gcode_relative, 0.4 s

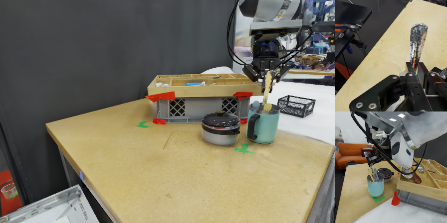R 439 -23 181, -28 74 -62, 94 35 -1, 13. Camera 323 564 304, 61 -72 -34, -77 -64 -4

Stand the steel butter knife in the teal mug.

G91 G1 X-0.2 Y-0.4 Z0.6 A0.0 B0.0 C0.0 S0.3
